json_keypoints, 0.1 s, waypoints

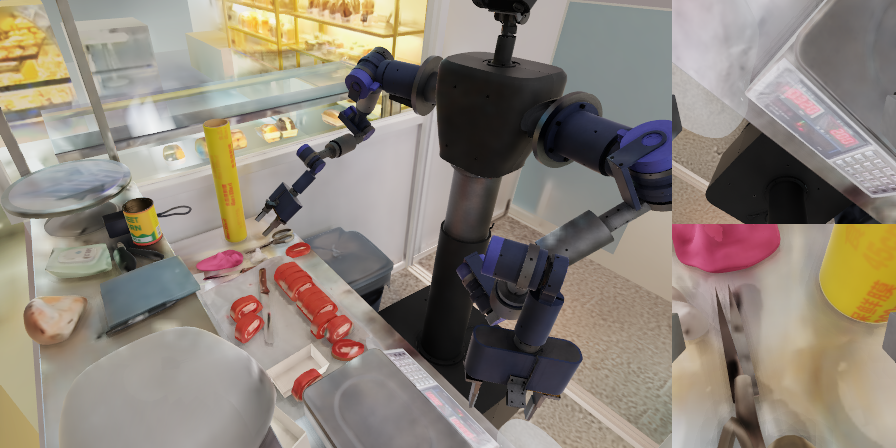R 422 -545 78, 73 -16 -66, -17 -99 5, 90. L 417 476 265, 3 0 -100, 68 -74 2, 90. Camera 897 658 948, -46 -68 -56, -83 56 0
{"right": {"points": [334.4, -526.0, 157.2, 431.5, -490.8, 75.1, 413.5, -598.6, 80.5]}, "left": {"points": [413.8, 475.9, 384.9, 454.0, 435.4, 266.0, 379.8, 516.0, 263.9]}}

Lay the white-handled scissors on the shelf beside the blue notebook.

{"right": {"points": [310.3, -523.6, 152.6, 409.9, -483.4, 76.0, 396.3, -592.0, 79.6]}, "left": {"points": [414.1, 475.5, 385.6, 454.4, 435.1, 266.6, 380.3, 515.8, 264.6]}}
